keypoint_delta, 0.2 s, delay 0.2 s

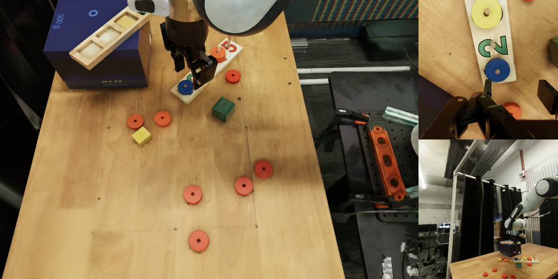R -40 479 393, -3 100 -2, 64 1 -77, 54. Camera 554, 0 89 45, 100 0 0

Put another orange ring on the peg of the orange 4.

R436533435520501506497499501
